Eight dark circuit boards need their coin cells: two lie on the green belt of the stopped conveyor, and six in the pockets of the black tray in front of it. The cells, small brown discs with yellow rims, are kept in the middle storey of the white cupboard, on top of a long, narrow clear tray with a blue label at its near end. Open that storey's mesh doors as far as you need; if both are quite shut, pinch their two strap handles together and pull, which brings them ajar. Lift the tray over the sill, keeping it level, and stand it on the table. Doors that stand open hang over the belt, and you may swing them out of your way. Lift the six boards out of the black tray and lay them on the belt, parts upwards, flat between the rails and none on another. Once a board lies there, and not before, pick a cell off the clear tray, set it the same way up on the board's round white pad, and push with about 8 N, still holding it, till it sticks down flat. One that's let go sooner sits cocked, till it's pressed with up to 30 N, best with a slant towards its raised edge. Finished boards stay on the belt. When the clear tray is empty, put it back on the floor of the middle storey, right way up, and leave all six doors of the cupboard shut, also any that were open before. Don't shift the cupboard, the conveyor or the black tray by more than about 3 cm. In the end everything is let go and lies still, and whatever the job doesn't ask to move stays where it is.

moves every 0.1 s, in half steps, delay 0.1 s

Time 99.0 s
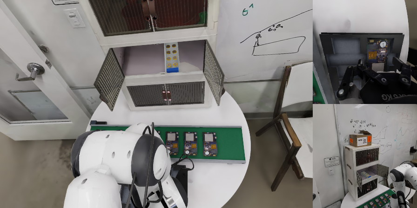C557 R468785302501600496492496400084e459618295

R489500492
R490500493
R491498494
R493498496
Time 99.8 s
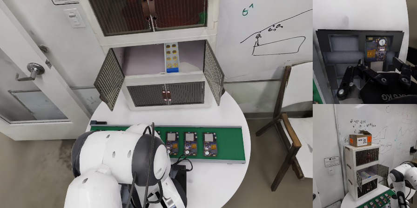C557 R466786301500600495493495400084e459619295

hold
hold
hold
hold
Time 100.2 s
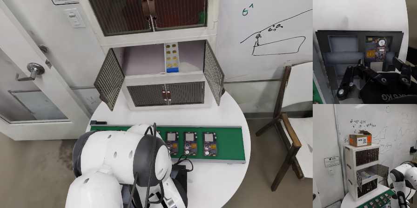C557 R466786300499600495493495400084e460619295

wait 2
R501506501
R503514500499496499500
R504524499499494499500
R504532499499492499500
R504532499499492499500
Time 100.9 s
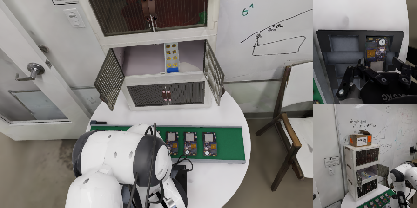C557 R466785301499600495493495400084e460619295

R506530500499492499500
R504528501501494499500
R506524503501494499500
R506522503501494499500
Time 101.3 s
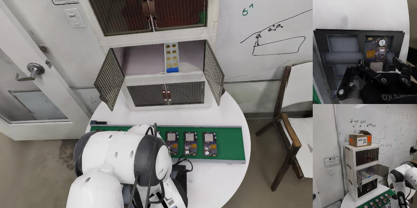C557 R466787300499600495494495400084e460620295

R509522503500494497500
R509520503500494497500
R507514501
R504508501
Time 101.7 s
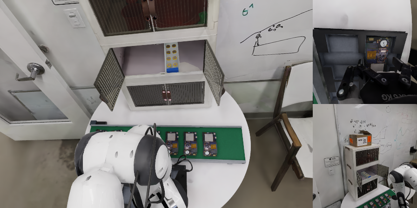C557 R466789300499600495496495400084e459622296

hold
hold
R501496501
R500496500
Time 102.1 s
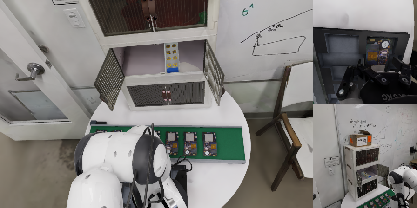C557 R467790301500600495497495400084e458624297

R500496500
R500496500
R500496500
R499496499
R499496499
R499496499
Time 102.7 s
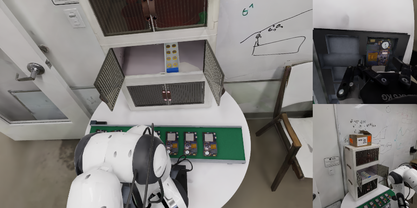C557 R467790301500600495497495400084e458624297

R497496497500500500460
R497496497500500500460
R497496497499500501460
R499498496499500501469
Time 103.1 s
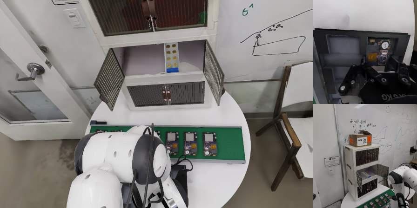C557 R467790301500600496496496400070e458624297

R499500496499500501472
R500500497499500501472
R499466499499500501472
R500432500
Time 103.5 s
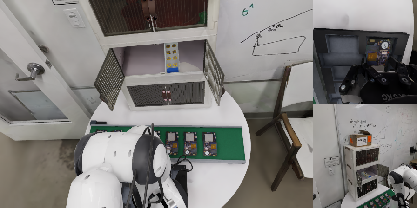C557 R467789301500600496497496400069e459622296

R504402501
R506380503500502500490
R521390512499510499490
R534408519499518499490
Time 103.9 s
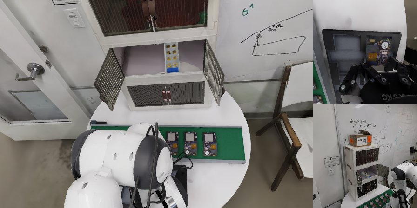C557 R467780302499600496495496400069e463613292

R550438532500528500490
R564462540500534500490
R579482551500542500490
R587494565500548500490
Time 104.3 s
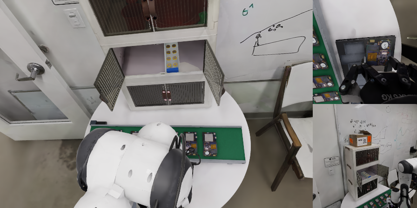C557 R474771306499600495482495402069e473603283

R605500587500560500490
R619502601500568500490
R629506614500576500490
R633514618500580500490
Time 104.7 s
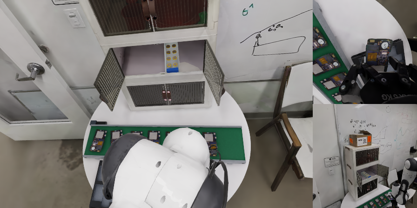C557 R489768316498600496454495412069e486602276

R626522617500580500490
R618528614500578500490
R609532609501576501490
R605532607501572501490
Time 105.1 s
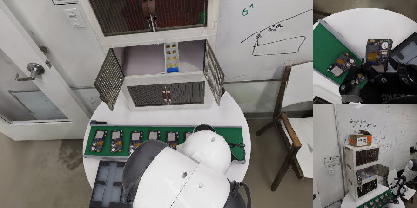C557 R509766331497600497424496435069e493607273

R601532600500570503490
R599532596499566501490
R595530592499564501490
R592530589500560500490
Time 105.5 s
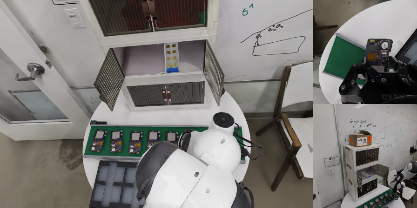C557 R524767343496600498408496462069e497614275

R588532585500558500490
R588532579499554499490
R583536572497552500490
R579538568499548499490
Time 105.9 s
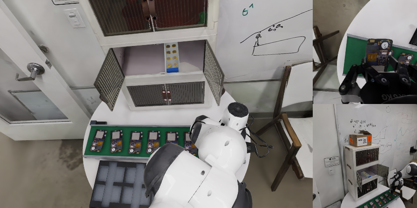C557 R536767353495600500401495487069e499623277

R565560557497540497490
R550580546497530497490
R532584533496520496490
R519582524496514496490
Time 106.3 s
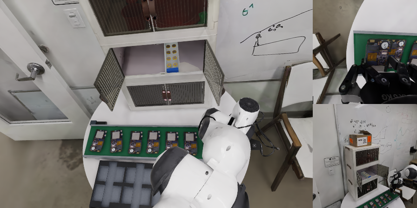C557 R544770359494600501400494503069e500633279

R513562518497510494490
R510542515497508494490
R510526513497508494490
R510518510496508496490
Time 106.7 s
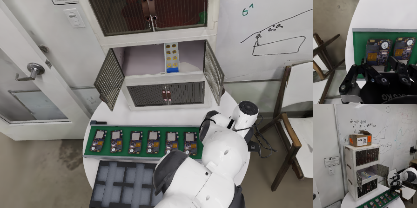C557 R545777361494600501400494505069e500641280

R510516507496508496490
R507518504496506496490
R506518506496504496490
R503516506
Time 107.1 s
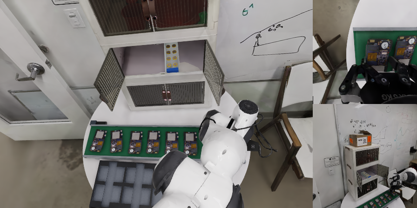C557 R546778361495600500400495507069e499643280

R501508504
R504502501
R504498499
R504494496
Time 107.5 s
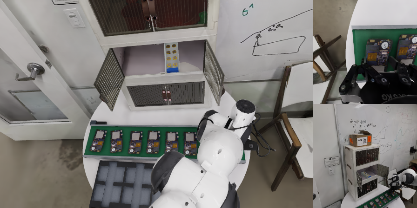C557 R546780362496600499400496508069e498646281

R500496497
R497496497
R497498497
R497498497
R497498497
R497498497
R497498497
R497498497
R496498499
R496498499
R494506497501498501490
R494514494500494500490
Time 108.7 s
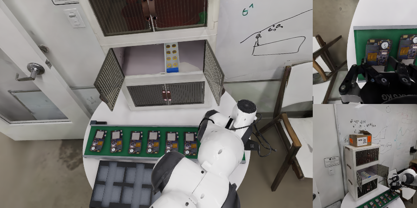C557 R547780362496600499400496509069e498646281

R496520493500492500490
R497526494500490497490
R501522499500490497490
R504518501500492497490
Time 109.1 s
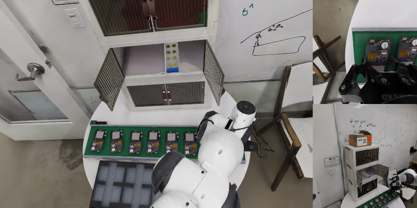C557 R545781361495600498400495507069e498646281

R507514504501494496514
R509510506501494496506
R509510506501496496506
R509510506501496496500
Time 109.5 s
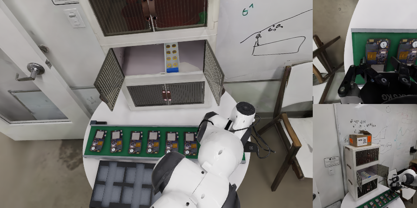C557 R545782360495600498400495506074e498647281

R509508506
R510508507
R507508507
R506506506
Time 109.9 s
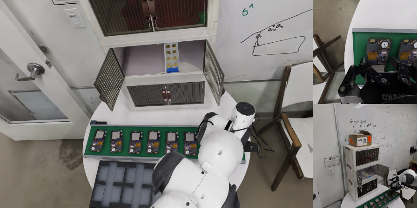C557 R545783360495600498400496504074e498647281

R503504506
R501502504
R501502504
R501502504
R501502504
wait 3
R499464501
R497426500
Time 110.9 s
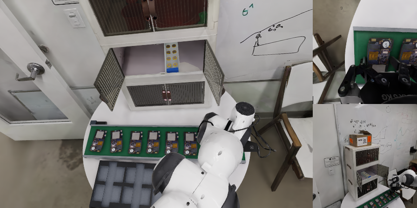C557 R546783361496600499400496504074e498647281

R486396492
R469374478
R447370460497500503500
R431374445496502504500
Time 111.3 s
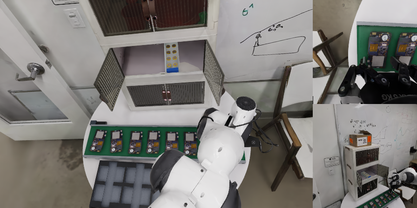C557 R547774365498600502400498502074e498641281

R418378432497502506500
R412378424497504506500
R407372421500504506500
R404366418500504506500
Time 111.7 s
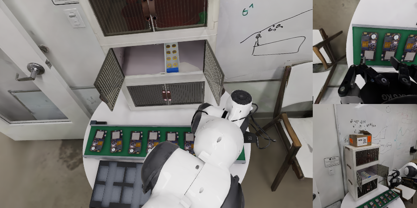C557 R540760364498600504400498501074e496624279

R398358421504504504500
R397354422507504504500
R394350428511504503500
R391348431516506504500
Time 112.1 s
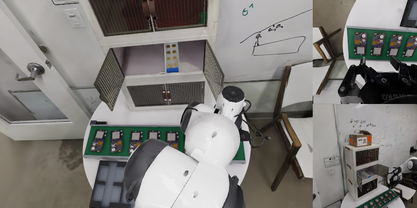C557 R530743362498600509400498500074e492606273

R389344442524506504507
R387342452531506502507
R395356465535502501512
R405370472535500498506
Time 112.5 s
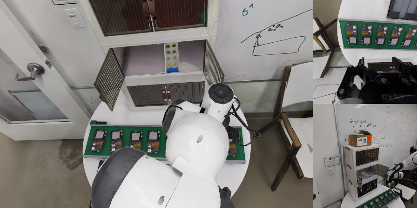C557 R516722365497596526400497501082e486590264

R411392497537500497500
R415410521537500497500
R419434552535500495500
R423452573532500498500
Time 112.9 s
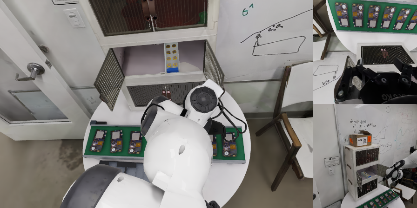C557 R504704374498588548400498500088e482582257

R432476593527500498500
R438494610525500500500
R447508624521502501500
R454518634520502503500
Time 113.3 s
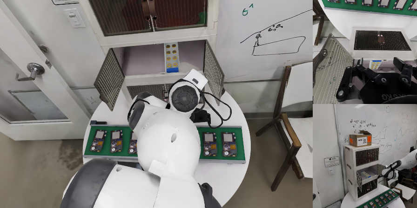C557 R493697391499578563400500498088e481585263

R463522634517504503500
R467522635517504503500
R475526626513504501500
R482530619510504501500
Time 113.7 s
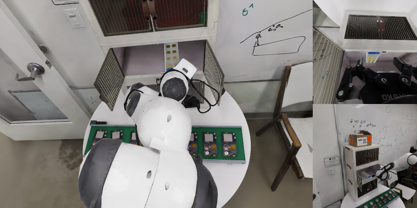C557 R486699411499571570400500497088e480597275

R492534603504504501500
R499536591
R503536572
R504534559
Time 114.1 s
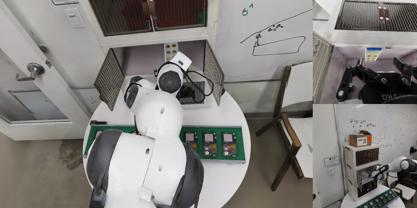C557 R484703426499568574400501498088e476608285

R502530549
R501528542
R499520527
R499512516
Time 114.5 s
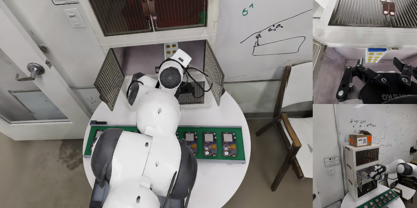C557 R485708434500567574400502498088e474617290

R499506504496502504500
R500502497496502504500
R498500493494502503500
R497500492494502503500
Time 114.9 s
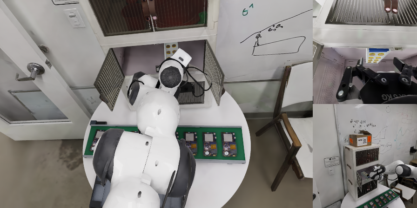C557 R485709436500567575400501499088e474620292

R496500490494502503500
R497498492
R497496492
R500494492
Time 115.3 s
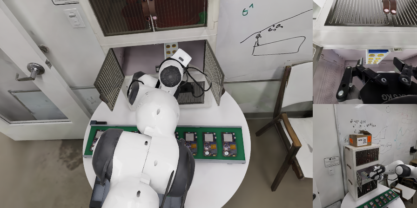C557 R484710436500568574400500499088e473620292

R500492492
R500496492
R500500492
R497504492
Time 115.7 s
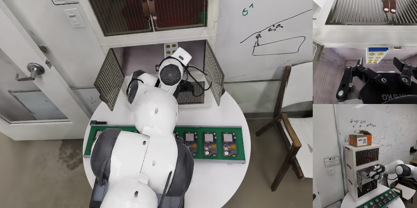C557 R485708436500568573400500500088e473619291

R498504493
R499502496
hold
hold
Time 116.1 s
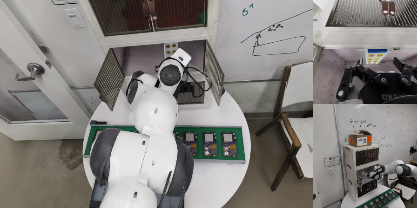C557 R484709435500569573400500499088e473618291

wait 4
R500510511
R499520521
R499530527
R498538531
R498544534
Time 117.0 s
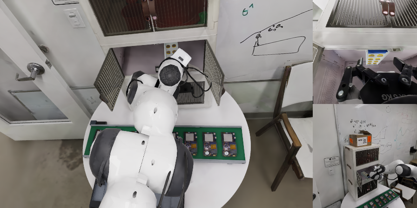C557 R484710435500569572400500500088e472619292

R498548537
R501548537
R502548538
R503536534
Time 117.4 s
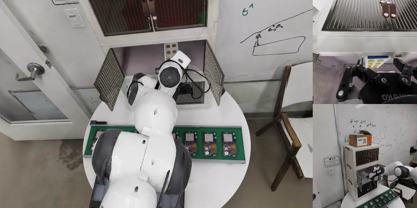C557 R484715437500569572400500500088e472623293

R503526531
R502516527
R502512524
R502510521
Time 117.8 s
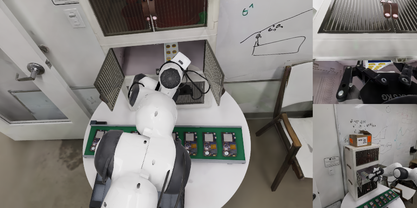C557 R484718438500569572400499500088e471627294

R503512520
R505508518
R507500518
R507492515
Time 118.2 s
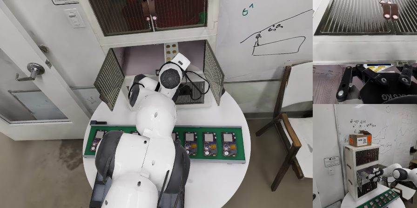C557 R483720439499570572400499500088e471629295

R509488511
R506488506
R501492501
hold
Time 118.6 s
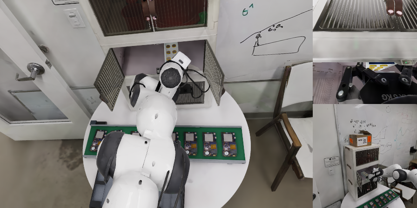C557 R484719441500568573400500500088e471631295

R499500496
R497502494
R499502496
R499502496
R499502496
R499502496
R499500496
R499500496
R499500496
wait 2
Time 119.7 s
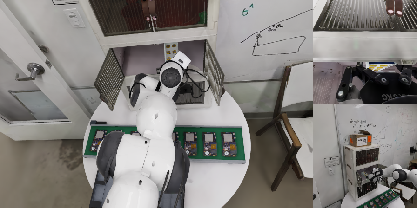C557 R484719441500568573400500499088e471631295

R500496497
R501496499
R501496499
R501496499500498500460
R501496499500500500460
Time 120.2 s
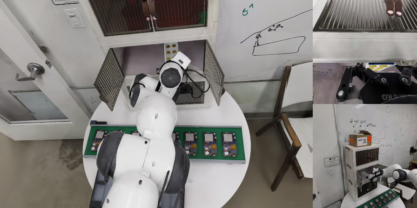C557 R484720441500569573400500499086e471631295

R501496499500500500460
R500496497500500500466
R499498499500500500469
R499498499500500500469
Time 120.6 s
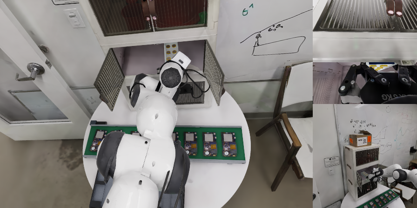C557 R484719441500569573400500499071e471631295

R500480500500500500469
R500462500
R501446501
R501434501
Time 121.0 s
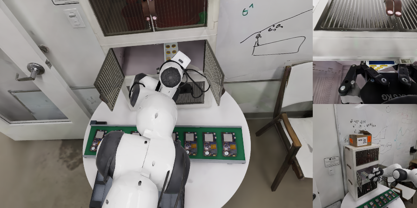C557 R484718441500569573400501499071e471629295

R501430501
R500432500
R500438486
R501446470
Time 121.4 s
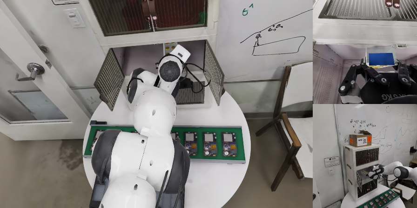C557 R484709441500568573400501498071e471623293

R501460448
R502470429
R500474417
R499474410
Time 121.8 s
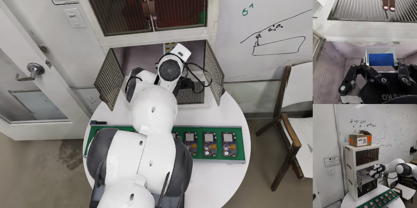C557 R485704435500569572400501499071e473615290

R497474405
R496470404
R497468402
R498466404
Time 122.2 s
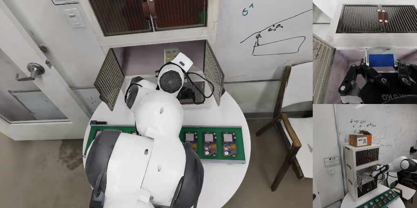C557 R485703422499569572400499500071e477605283

R503466405503496497490
R507466409504492499490
R516468421504488499490
R523468430504486499490
